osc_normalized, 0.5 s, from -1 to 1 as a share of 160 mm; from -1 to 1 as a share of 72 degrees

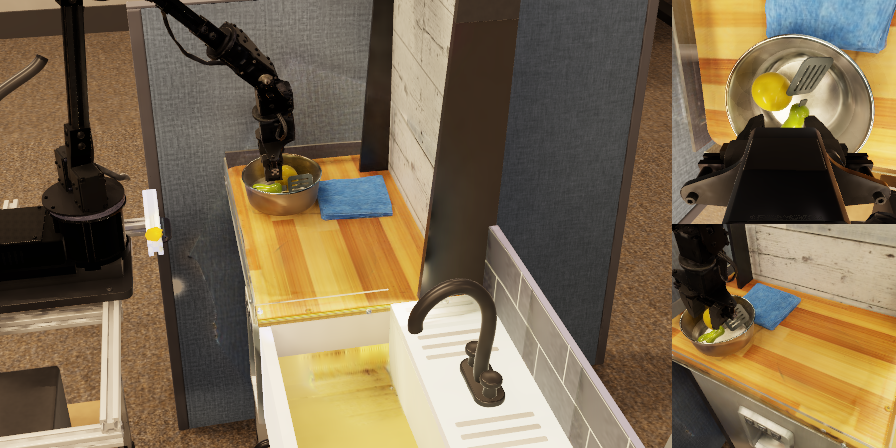R 249 124 62, 8 26 -96, 1 -97 -26, 30. Camera 108 -1022 673, 17 83 -53, 98 -20 0

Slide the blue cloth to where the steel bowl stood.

[0.618, -0.370, -0.130, -0.187, 0.061, -0.043, -0.23]
